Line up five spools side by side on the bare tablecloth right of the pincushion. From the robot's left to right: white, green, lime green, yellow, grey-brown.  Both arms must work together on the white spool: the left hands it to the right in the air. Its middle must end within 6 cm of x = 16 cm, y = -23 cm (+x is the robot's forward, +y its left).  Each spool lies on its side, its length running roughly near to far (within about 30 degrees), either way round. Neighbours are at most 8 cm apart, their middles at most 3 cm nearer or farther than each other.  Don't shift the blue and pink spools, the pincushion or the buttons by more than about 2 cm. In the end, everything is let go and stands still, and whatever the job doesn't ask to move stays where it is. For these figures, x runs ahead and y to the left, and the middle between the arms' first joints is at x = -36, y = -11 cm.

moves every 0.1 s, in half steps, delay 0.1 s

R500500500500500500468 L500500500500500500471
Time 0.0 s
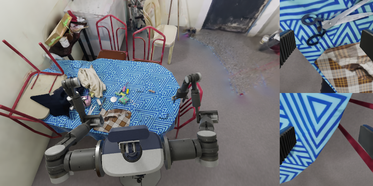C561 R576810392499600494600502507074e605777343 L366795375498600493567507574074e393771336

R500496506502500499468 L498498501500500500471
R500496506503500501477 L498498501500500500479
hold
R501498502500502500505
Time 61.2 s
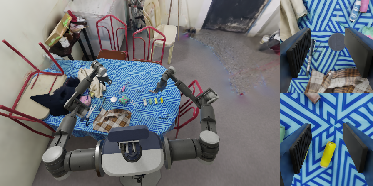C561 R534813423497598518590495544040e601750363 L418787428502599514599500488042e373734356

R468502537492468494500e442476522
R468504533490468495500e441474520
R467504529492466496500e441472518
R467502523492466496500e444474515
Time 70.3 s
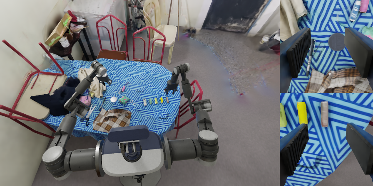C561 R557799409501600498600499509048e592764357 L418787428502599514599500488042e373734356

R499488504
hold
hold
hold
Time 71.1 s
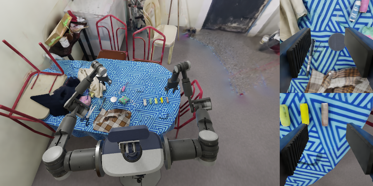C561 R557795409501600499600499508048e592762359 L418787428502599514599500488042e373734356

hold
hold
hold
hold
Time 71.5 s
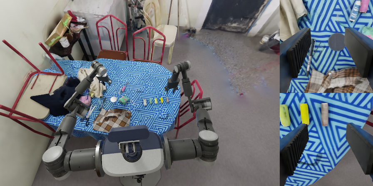C561 R557795409501600499600499508048e592762359 L418787428502599514599500488042e373734356

hold
hold
hold
hold
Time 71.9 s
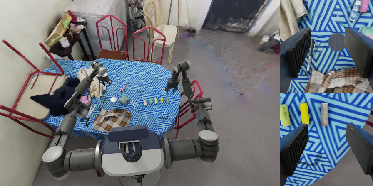C561 R557795409501600499600499508048e592762359 L418787428502599514599500488042e373734356

done
